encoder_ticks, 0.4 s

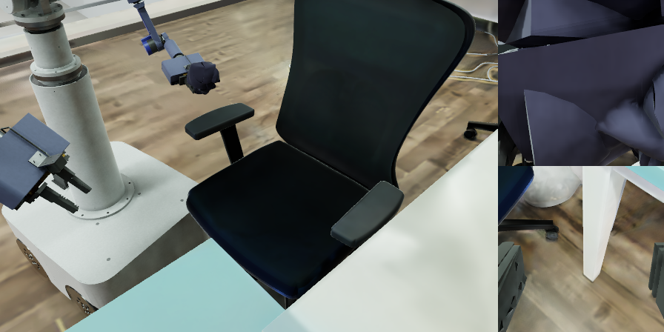R joints 9 26 3 -138 17 55 63, 374 -299 875, 63 34 -70, 48 -88 1, 41. L joints 98 99 -101 -75 42 -59 -17, 26 369 682, 89 -36 -29, -38 -93 0, 35. Camera 906 -510 1353, -46 62 -64, 80 60 0
2152,2344,2083,483,2242,2673,2761,41,3163,3178,904,1199,2527,1375,1859,35

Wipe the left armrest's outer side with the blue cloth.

2152,2344,2083,483,2242,2673,2761,41,3119,3173,899,1262,2520,1359,1878,24
